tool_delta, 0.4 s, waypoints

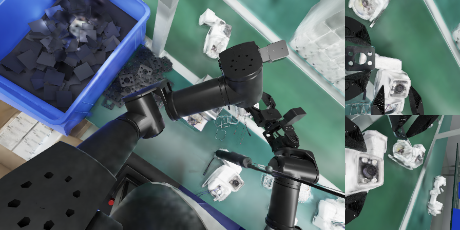R 485 637 161, -12 48 87, 99 1 14, 77. L 383 590 215, 54 83 13, 23 0 -97, 49. Camera 752, 20 98 8, 98 -20 0

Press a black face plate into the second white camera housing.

R517476566510501494458 L500501500500500500493
